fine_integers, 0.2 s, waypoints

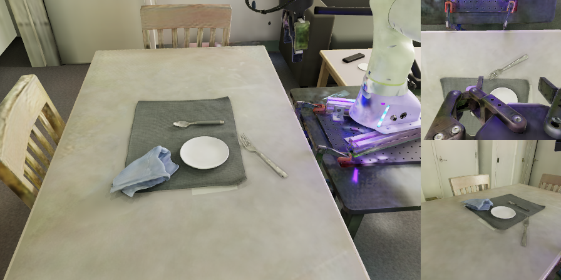R 322 103 318, -10 -7 -99, 2 100 -7, 86. Camera 576 875 689, -6 -77 -63, -100 7 0
32169,10272,31785,-375,-30366,1084,8628

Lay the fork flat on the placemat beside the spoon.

34006,11059,24998,-5814,-30078,531,7423
